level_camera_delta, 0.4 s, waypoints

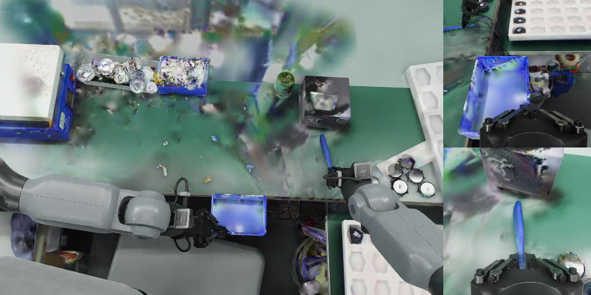R 314 1174 309, -7 87 50, 99 0 14, 11. L 20 1121 123, 64 77 -3, -4 -1 -100, 2. Camera 1184, 0 95 30, 100 0 0

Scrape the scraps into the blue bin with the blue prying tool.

R500500500500500500489 L504582482500501500498
